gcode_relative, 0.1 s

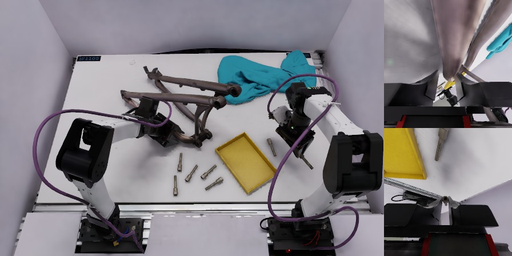R 231 -321 96, -8 -5 -100, 58 -81 0, 17. L 334 96 28, 34 -45 -83, 65 -52 55, 43. Camera -176 24 953, 51 1 -86, 0 -100 -2

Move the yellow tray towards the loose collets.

T1 G91 G1 X0.0 Y0.0 Z0.0 A0.0 B0.0 C0.0 S0.0
T2 G91 G1 X0.1 Y0.5 Z0.3 A0.0 B0.0 C0.0 S43.5
